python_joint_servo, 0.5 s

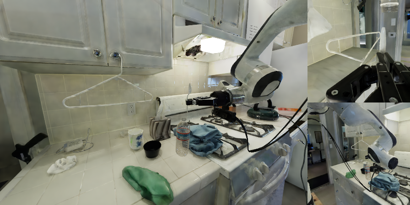R joints -19 11 -13 -133 89 93 -143, 555 -43 266, 55 83 -10, -83 56 0, 8. Camera 253 339 350, 84 -52 -16, -53 -85 -4
arm.servo_j([-0.337, 0.189, -0.231, -2.317, 1.550, 1.632, -2.491])
arm.gripper.move(0.008)

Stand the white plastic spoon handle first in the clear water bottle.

arm.servo_j([-0.310, 0.183, -0.226, -2.337, 1.569, 1.653, -2.504])
arm.gripper.move(0.000)
